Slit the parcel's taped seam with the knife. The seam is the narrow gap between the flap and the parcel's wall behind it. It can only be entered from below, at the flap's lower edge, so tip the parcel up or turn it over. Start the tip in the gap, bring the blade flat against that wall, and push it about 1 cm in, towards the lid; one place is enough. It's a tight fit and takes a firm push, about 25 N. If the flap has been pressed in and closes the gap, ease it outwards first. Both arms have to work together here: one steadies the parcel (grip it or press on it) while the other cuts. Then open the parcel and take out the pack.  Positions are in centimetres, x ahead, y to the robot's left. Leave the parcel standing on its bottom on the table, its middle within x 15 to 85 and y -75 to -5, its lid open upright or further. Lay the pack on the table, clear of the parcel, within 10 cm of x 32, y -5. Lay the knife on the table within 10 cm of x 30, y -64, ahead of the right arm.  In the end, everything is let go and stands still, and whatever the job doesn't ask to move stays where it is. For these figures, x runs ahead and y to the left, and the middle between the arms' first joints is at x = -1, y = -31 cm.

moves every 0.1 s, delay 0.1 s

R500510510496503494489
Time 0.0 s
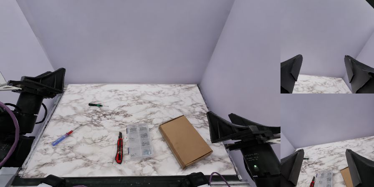C546 R558580311488477596593532520081 L427574349512452587582455464080

R501520520491506488489
R502530528487507482492
R502536533484507479500
R503540535482505478500
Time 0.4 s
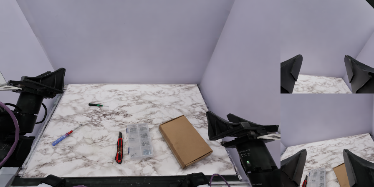C546 R559585315494483598596525510070 L427574349512452587582455464080

R505542534481504477500
R507541530481502478500
R509541527481501478500
R512542525480501479500
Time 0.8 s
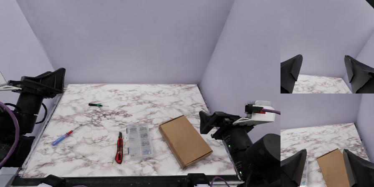C546 R562599326499505600600504500070 L427574349512452587582455464080

R515543523480502479500
R513531516485502484500
R515532513485501486500
R512533512485497486500
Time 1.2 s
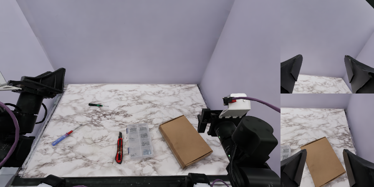C546 R566609331507522597599489496070 L427574349512452587582455464080

R508527510487496489500
R508533511484494489500
R509534510483493490500
R510531508486494491500
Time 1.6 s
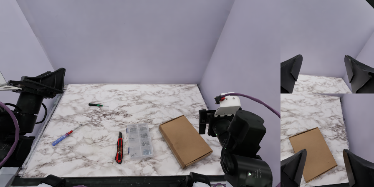C546 R571618334511534593597478497070 L427574349512452587582455464080

R512535505484494492500
R511537504483493492500
R509532503485493493500
R512537501483492494500
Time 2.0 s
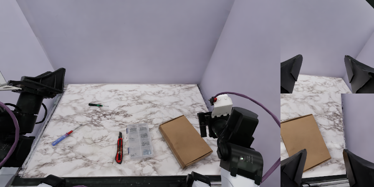C546 R576630335513550585595470503070 L427574349512452587582455464080

R513538499483492495500
R513537497484492496500
R510540495484490498500
R509540493484489500500
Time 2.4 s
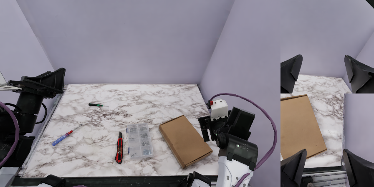C546 R582642334514564576594467511070 L427574349512452587582455464080

R509539491485489501500
R507541489485488503500
R504542487486486505500
R502543485486486507500
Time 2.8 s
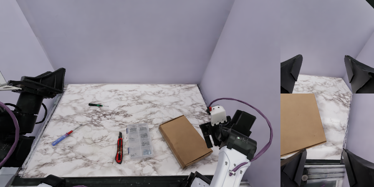C546 R587654331510576564593470520070 L427574349512452587582455464080

R498530489491487506500
R493530488494487508500
R491530487496487510500
R491534484496488512500
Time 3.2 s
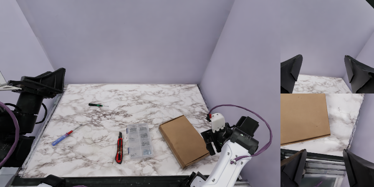C546 R590665326502583556593478529070 L427574349512452587582455464080

R490529487496488512500
R487524491500489512500
R484518493503490511500
R483515494504492511500
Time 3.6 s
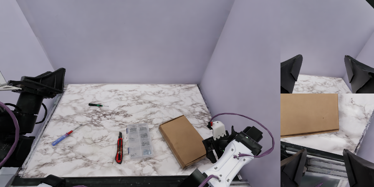C546 R590673322493586550593488535070 L427574349512452587582455464080

R483512495504492511500
R483509498504493510500
R484507498505494510500
R484507499504495510500
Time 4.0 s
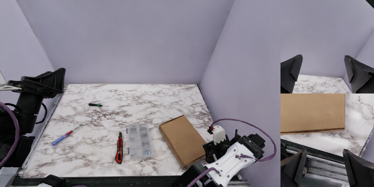C546 R590677319487585551592491538070 L427574349512452587582455464080

R484507499504495510500
R484506499504495510500
R484504500504496509500
R485501501504497508500
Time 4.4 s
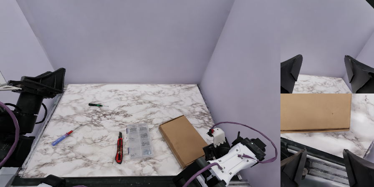C546 R589680317482584551591495541070 L427574349512452587582455464080

R485499503504498507500
R486499503504498507500
R486498503504499507500
R486498502503499507500
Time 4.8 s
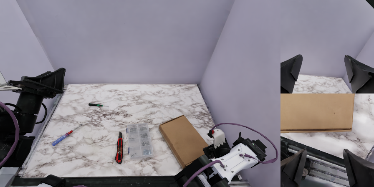C546 R589681318480584551591496542070 L427574349512452587582455464080

R488498502503499506500
R491499501502499504500
R495499501
R498500500
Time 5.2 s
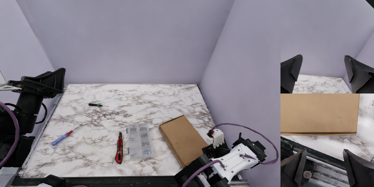C546 R585680318475581553590500543070 L427574349512452587582455464080

hold
hold
hold
R500515499500501500500
R499530499
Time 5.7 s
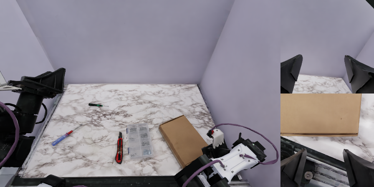C546 R585681318474581553590501543070 L427574349512452587582455464080

R500528499
R505531502502502497500
R510532504503502495500
R509528503503502496500
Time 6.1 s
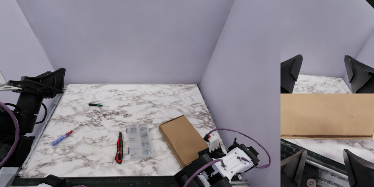C546 R582691316472580552591505542070 L427574349512452587582455464080

R508523507503501496500
R510517513505501495500
R504513521505501496500
R499507528505501498500
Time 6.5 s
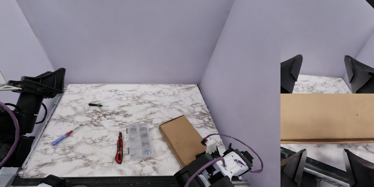C546 R582699317473580554591502541070 L427574349512452587582455464080

R495500539506501499500
R492498545507503500500
R494497538506505500500
R493496540506507501500
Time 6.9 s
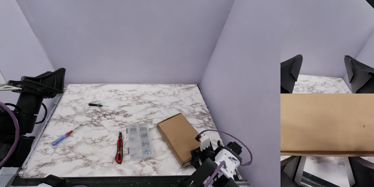C546 R577700325470578554589503546070 L427574349512452587582455464080

R493495544507508501500
R496496538506506500500
R496496541506507499500
R497496544506508499500
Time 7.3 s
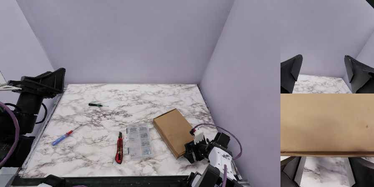C546 R572700334467575557589504546070 L427574349512452587582455464080

R498497539506507498500
R499496541507507498500
R501495541507508497500
R499494543508507497500
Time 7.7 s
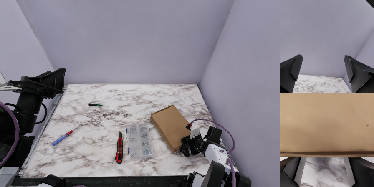C546 R567701342465573558589506545070 L427574349512452587582455464080

R503493536508507496500
R506490535509507496500
R507489533509507495500
R505490533508505496500
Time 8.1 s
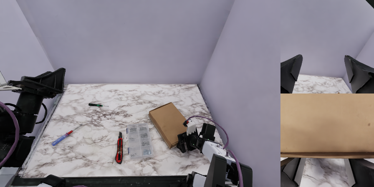C546 R564702348465572560590507544070 L427574349512452587582455464080

R505489532508505496500
R506487531508505496500
R506486531509505495500
R506486530508505495500
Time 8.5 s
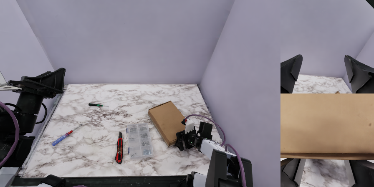C546 R563703351465572560590507543070 L427574349512452587582455464080

R506486531508505496500
R506486529508504496500
R507486527508504496500
R508486524508504496500
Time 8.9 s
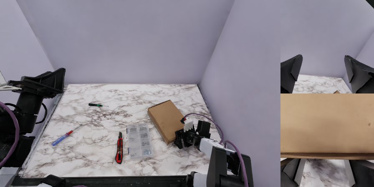C546 R562703353465571561590507543070 L427574349512452587582455464080

R508486522507504496500
R508486522507504495500
R508487521507504495500
R508487520507504496500
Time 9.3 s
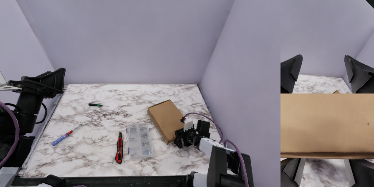C546 R562702355467571562590505542070 L427574349512452587582455464080

R507489517507503497500
R505492511505502498500
R502496506
R500498502
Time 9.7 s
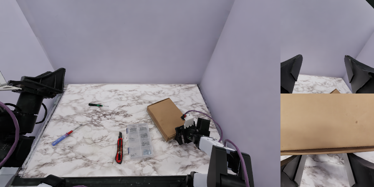C546 R564700359471568567592501539070 L427574349512452587582455464080

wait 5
R499501498
R499501498
hold
hold
R493501512
R486501526
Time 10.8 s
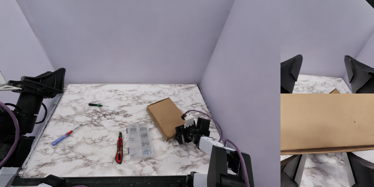C546 R564699360471568567592500540070 L427574349512452587582455464080

R484500532
R485499539502502500500
R488497541503504500500
R490498539503504500500
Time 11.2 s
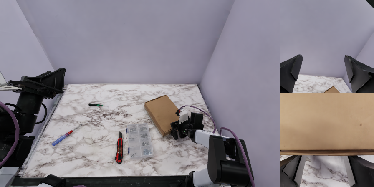C546 R557700368468569565590501544070 L427574349512452587582455464080

R488498541503504500500
R488498542503505500500
R488498539503505500500
R488498541503504500500
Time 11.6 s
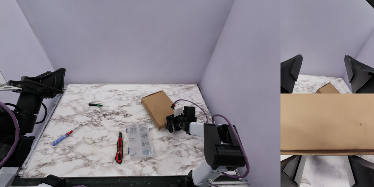C546 R552700379468568565590501544070 L427574349512452587582455464080

R488498541503504500500
R489499539503504500500
R495488523502503500500
R502479506502501500500
